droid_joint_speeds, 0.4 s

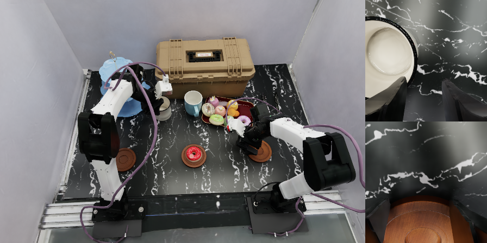R joints 13 86 43 -36 -20 -57, 244 -228 25, 12 37 -92, 94 -33 0, 58. L joints -10 112 94 -58 38 65, 393 153 129, 9 -64 -77, -99 -17 2, 35. Camera -163 50 934, 52 0 -86, -4 -100 -2

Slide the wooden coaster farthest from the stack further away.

[0.00, 0.00, 0.00, 0.00, 0.00, 0.00, 0.36, -0.02, 0.03, 0.05, 0.05, 0.02, -0.07, 0.63]
